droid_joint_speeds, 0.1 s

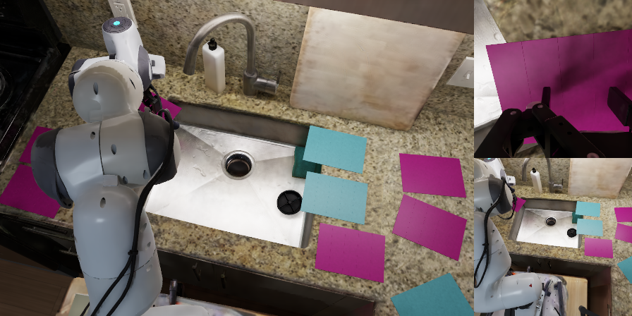R joints 13 37 4 -96 -2 134 50, 653 200 20, 0 1 -100, 52 85 1, 60. Camera -3 -165 1023, 46 5 -89, 12 -99 0

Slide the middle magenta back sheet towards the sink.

[-0.01, -0.06, 0.01, 0.01, 0.00, -0.07, 0.00, 0.26]
